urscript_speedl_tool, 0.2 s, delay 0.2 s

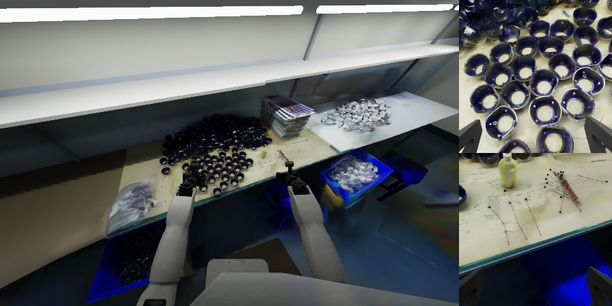R 354 716 442, 9 60 79, 99 -13 -2, 89. L -217 729 437, -1 62 78, 99 10 -6, 89. Base. Camera 913, 0 76 65, 100 0 0

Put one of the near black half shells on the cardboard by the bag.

speedl(in_tool([0.000, 0.000, 0.000, 0.00, 0.00, 0.00]), a=5) # right
rq_move(3) # right
speedl(in_tool([-0.107, -0.066, 0.015, -0.17, -0.32, 0.15]), a=5) # left
rq_move(2) # left
set_base([0.000, 0.000, 0.00])
